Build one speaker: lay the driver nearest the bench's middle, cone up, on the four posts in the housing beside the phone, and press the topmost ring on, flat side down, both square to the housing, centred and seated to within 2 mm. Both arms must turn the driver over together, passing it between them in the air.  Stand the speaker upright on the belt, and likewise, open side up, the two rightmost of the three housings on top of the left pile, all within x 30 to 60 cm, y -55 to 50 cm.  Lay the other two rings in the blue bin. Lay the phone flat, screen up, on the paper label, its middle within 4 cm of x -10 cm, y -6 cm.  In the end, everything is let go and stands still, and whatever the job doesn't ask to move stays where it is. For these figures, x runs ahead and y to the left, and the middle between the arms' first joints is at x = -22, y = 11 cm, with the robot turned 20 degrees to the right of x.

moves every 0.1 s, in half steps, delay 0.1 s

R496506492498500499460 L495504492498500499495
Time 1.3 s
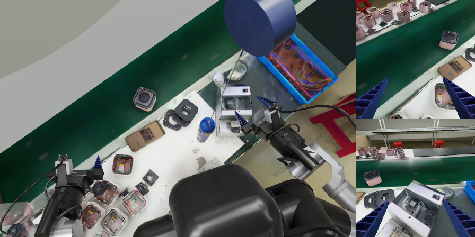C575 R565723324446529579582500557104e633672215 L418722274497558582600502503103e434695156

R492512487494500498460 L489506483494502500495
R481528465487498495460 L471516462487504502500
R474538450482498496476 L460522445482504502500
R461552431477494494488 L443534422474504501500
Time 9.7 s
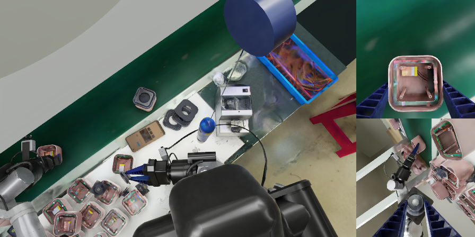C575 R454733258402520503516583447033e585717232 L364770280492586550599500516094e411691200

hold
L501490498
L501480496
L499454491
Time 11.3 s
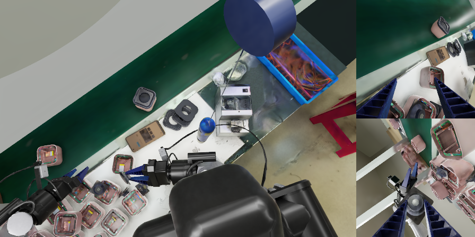C575 R454732258402520503516583447033e585717232 L416742263540557572579438505071e427696164

L609460452521496454500
L598460453520494456500
L589460454519496460500
L569466461514496467500
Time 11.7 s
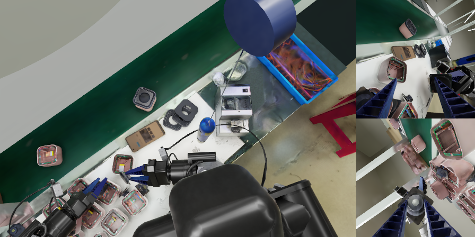C575 R454732258402520503516583447033e585717232 L437733254552529580554416495071e443700155

L554472469512496472500
L537482479508498484500
L524490487503500491500
L510492495
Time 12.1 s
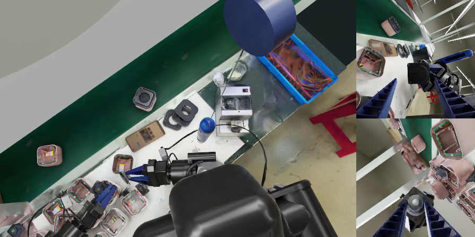C575 R454732258402520503516583447033e585717232 L445729249554516583542410490071e452700152

L503498497
hold
hold
L509504505
L517506511
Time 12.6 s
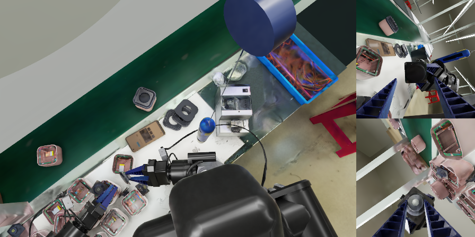C575 R454732258402520503516583447033e585717232 L446729249554516582541410490071e454701152

L524508517
L527510520
L526508522
L524506522
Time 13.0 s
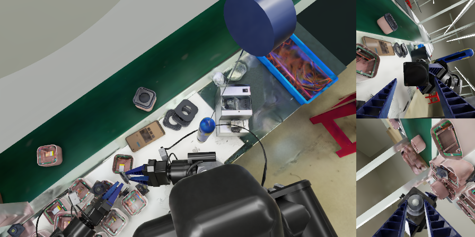C575 R454732258402520503516583447033e585717232 L451731253554516582541409490071e455702153

L519504518e498496495
L512504513e492492493
L508504503498500499485
L502500501498498499485
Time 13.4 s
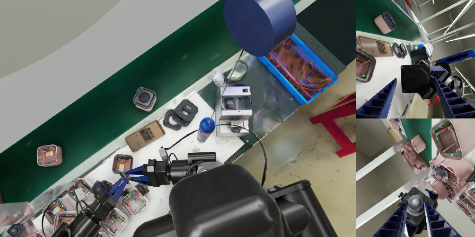C575 R454732258402520503516583447033e585717232 L454731256554516583541409490063e456702153

L500500500500498500493
hold
hold
hold
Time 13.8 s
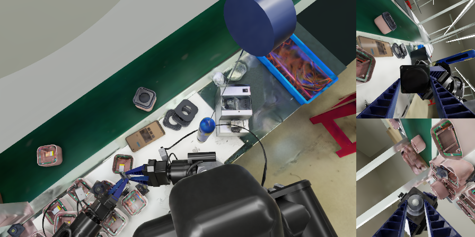C575 R454732258402520503516583447033e585717232 L454731256554516583541409490056e456702152

L498502499500500500491
L498502499500500500491
L500500500500500500460
L500500500500500500460
L500500500500500500460
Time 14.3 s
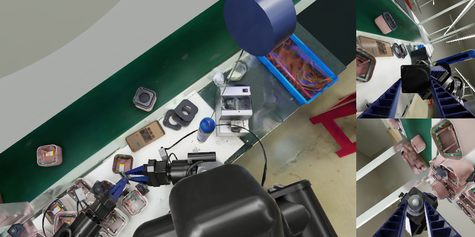C575 R454732258402520502516583447033e585717232 L454731256554516583541409491052e456702152

Le491494497
Le491494497
hold
hold
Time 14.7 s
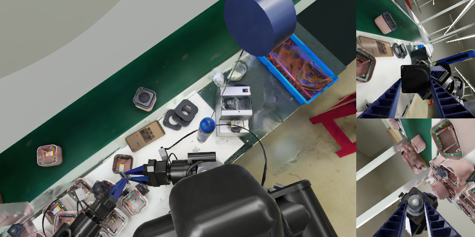C575 R454732258402520503516583447033e585717232 L454731256554516583541409491052e455701152

hold
R500500500500500500514
hold
R499500502500500500515
R499500502500500500505e510498521
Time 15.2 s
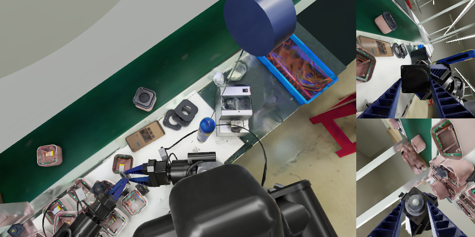C575 R454732258402520502516583447047e586717233 L454732256554516583541409491052e455701152

R509500503e520496526
R520502503
R538498507 L492496493
R552496510502500501500 L484494486
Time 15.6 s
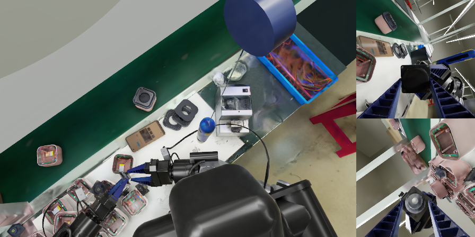C575 R458732258402520502516583447048e590716236 L453731255554515583541409490052e454700151

R550508508514494497500 L474494478499502504490
R540514500525490494500 L467494475496502505490
R537522492541482492500 L474506490491506518490
R538528484553474489500 L485520505485512529490
